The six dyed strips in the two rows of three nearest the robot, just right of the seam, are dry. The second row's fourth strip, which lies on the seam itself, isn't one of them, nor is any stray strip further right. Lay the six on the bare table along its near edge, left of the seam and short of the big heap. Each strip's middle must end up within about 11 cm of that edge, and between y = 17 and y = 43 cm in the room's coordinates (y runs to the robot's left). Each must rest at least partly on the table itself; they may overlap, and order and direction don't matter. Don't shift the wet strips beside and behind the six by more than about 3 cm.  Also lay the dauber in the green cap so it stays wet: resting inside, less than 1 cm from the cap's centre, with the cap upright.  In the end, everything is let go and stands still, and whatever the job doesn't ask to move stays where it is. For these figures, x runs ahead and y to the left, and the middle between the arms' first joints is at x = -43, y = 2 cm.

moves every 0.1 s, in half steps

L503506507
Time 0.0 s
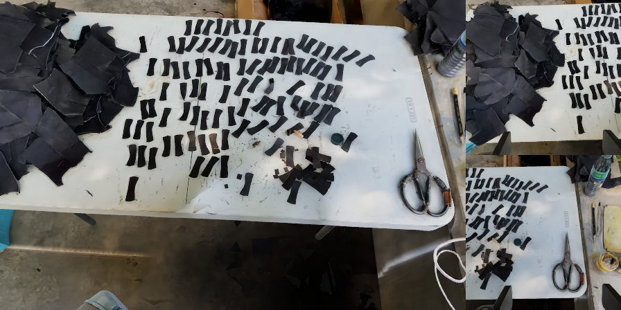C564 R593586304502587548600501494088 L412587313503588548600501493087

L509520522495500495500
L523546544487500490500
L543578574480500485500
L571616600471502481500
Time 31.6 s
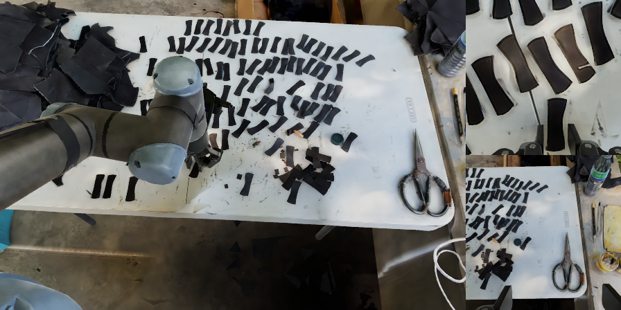C564 R593586304502587548600501494088 L478684332500600496596499471027

L501506504
L501506504
L501506504
L501506504
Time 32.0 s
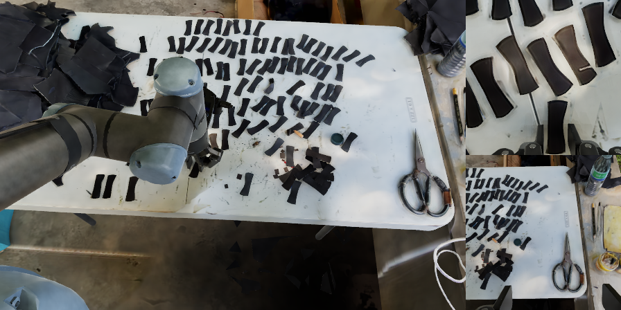C564 R593586304502587548600501494088 L478685332500600496596499471027

L501508504
L502508502
L502506502
L502504502
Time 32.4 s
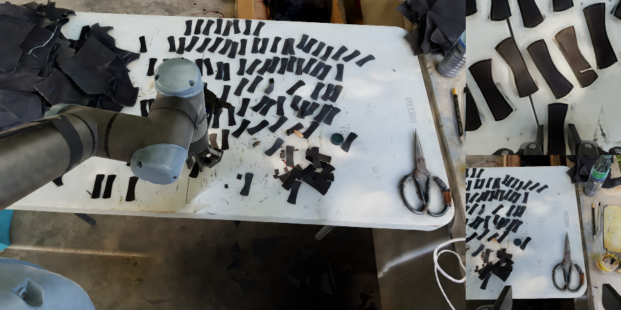C564 R593586304502587548600501494088 L478686333500600496596499470027

hold
hold
hold
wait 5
L500500500500500500473
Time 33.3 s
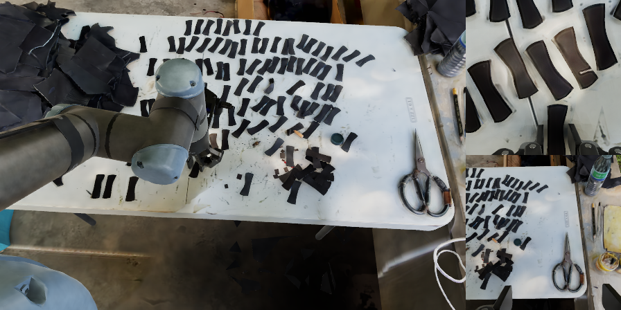C564 R593586304502587548600501494088 L478686333500600496595499470027

L500500498500500500473
L500500498500500500473
hold
L498500500500500500483
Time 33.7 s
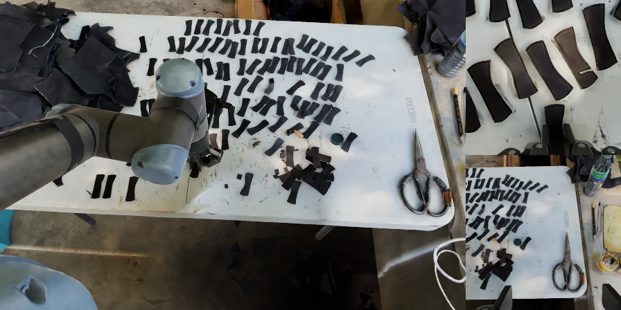C564 R593586304502587548600501494088 L478686333500600497595499470017

L498500500500500500483
L498500500500500500483
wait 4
L500490500
L500478500
L500468500
L502460500
L502466502
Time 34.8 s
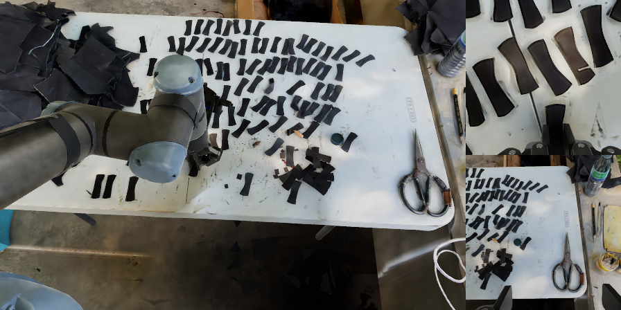C564 R593586304502587548600501494088 L478683333500600496595499470017

L502476502
L502486502
L502492500
L502496500
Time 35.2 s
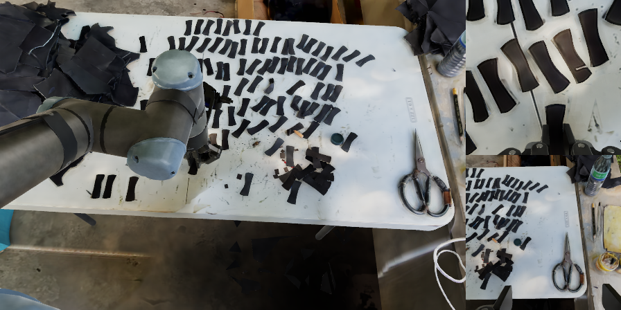C564 R593586304502587548600501494088 L478681333500600496595499470017

hold
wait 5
L470500497500496500490
L397498488500484500490
L309496465500468500490
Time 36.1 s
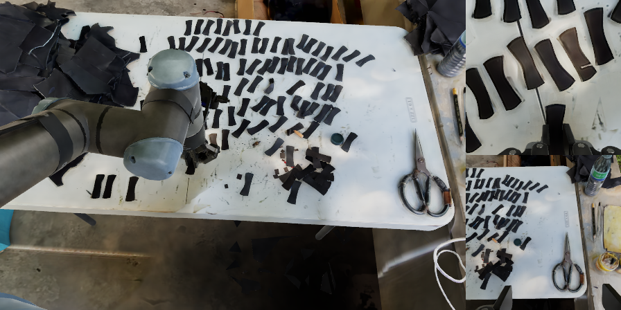C564 R593586304502587548600501494088 L476680333500600497596499471017

L243498437500454502490
L281498441500460502490
L286502421500458502490
L331504427500466502490
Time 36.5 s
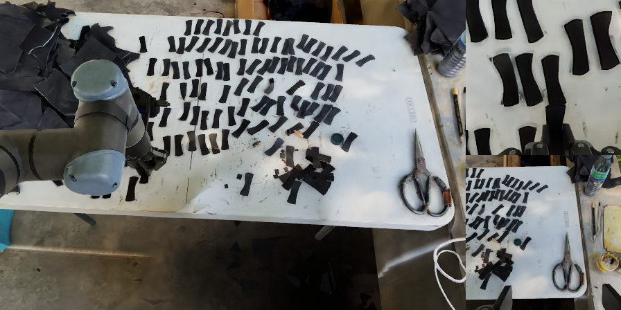C564 R593586304502587548600501494088 L449680327500600497599500487017

L380504442500476500490
L423504459500484500490
L459504477500492500490
L480502487
